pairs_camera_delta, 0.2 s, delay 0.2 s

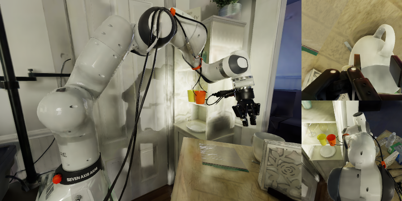R 462 108 572, 10 99 -8, 97 -8 21, 42. Camera 452, -3 -98 -20

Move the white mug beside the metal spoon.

position x=+33 y=+12 z=+7 rotation rx=+3.2 ry=+15.6 rz=+4.1 grip=-1
